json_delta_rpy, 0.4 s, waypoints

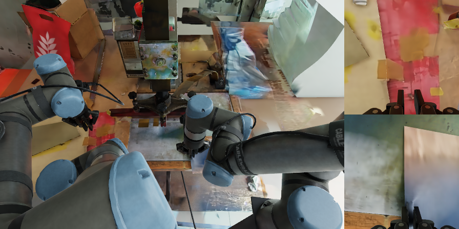R 216 -38 13, -1 0 -100, 21 -98 0, 9. L 241 389 111, 0 0 -100, 25 -97 0, 17. Camera -138 -6 739, 61 8 -79, 12 -99 -1

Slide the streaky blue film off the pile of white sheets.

{"right": {"position": {"x": -0.2, "y": 1.9, "z": 0.9}, "rotation": {"roll": 0.2, "pitch": 0.0, "yaw": 0.1}, "grip": 0.03}, "left": {"position": {"x": -2.6, "y": -9.5, "z": 1.2}}}
